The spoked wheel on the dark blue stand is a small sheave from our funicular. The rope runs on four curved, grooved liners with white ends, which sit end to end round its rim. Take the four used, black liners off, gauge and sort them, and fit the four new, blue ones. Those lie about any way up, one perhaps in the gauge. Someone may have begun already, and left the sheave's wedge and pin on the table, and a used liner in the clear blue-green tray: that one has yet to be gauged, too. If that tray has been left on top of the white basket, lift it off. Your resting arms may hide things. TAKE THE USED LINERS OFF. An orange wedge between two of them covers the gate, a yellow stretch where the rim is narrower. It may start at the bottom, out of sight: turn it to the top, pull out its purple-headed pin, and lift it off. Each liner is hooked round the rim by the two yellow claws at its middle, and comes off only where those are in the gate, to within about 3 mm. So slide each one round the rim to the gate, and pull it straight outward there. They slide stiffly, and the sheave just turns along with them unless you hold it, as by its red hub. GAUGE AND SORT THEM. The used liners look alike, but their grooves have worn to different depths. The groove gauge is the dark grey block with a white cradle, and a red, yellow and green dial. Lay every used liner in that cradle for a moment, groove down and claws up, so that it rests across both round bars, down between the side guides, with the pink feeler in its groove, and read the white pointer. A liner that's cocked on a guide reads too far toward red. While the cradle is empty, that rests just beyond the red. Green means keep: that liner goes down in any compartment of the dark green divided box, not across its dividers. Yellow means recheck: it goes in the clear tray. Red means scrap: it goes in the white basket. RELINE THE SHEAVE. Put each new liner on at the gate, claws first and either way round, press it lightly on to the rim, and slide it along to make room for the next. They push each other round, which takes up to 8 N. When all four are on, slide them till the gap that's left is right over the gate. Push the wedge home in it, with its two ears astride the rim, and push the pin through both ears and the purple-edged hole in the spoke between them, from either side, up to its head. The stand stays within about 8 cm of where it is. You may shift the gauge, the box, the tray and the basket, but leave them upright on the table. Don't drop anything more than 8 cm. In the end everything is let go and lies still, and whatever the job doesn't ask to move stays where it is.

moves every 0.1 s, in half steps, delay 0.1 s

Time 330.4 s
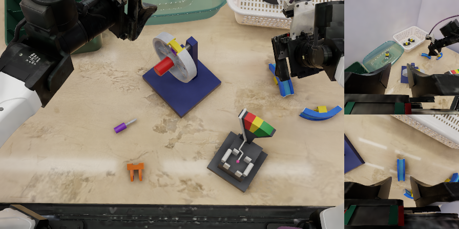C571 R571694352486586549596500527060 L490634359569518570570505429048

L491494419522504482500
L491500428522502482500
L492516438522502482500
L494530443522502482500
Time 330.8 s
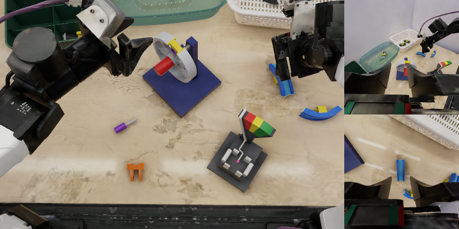C571 R571693352486585550596499528060 L488636342573508568568506427048

L494534455521502484500
L498544467518502485500
L503546479518502485500
L505542487515502486500
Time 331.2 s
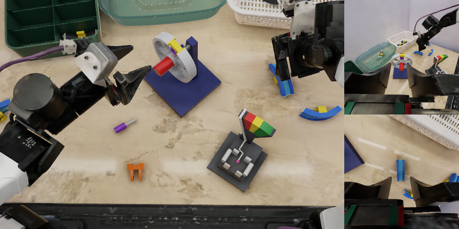C571 R571693352486585550596499528060 L487645334575499566566508426048

L510550503513502489500
L517554519510500490500
L516546521508500493500
L511552518502500497500
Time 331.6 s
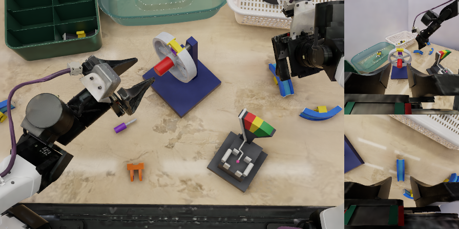C571 R571693352486585550596499528060 L488656333575495565566508425048

L505536512502500497500
L503536511
L501546510497500501500
L499544509495498501500
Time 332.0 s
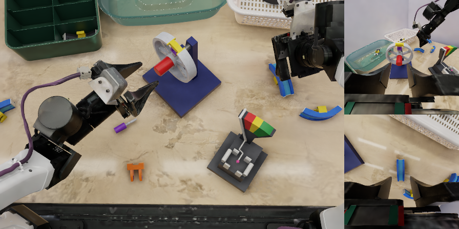C571 R571693352486585550596499528060 L489663335575495565566508425048

L500532507
L499522506
L497526505496498502500
L498528503494498503500
